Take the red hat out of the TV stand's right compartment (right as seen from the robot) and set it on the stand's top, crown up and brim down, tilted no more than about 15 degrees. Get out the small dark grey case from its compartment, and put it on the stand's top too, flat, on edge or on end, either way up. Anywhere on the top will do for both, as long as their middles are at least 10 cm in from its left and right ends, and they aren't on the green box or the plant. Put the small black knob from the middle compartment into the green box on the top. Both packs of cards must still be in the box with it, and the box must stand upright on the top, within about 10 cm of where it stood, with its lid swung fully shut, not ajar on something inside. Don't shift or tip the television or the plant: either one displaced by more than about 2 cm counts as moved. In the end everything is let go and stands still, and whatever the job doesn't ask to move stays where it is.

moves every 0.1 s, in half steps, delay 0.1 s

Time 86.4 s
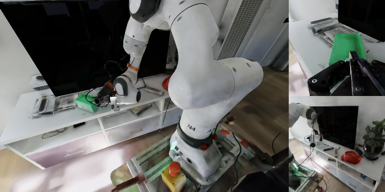C542 R407650407409530528530500595000e508520387

R491510505
R496508502
R500504500
R501504497
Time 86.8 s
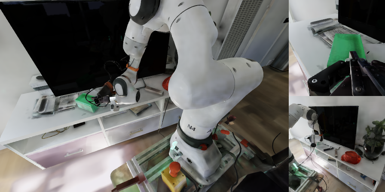C542 R405651409408529528529501596000e508521387

R503504496
R503504496
R507494496
R513482495
R532464492
R550444487
R575430482
R589414479
R585412481
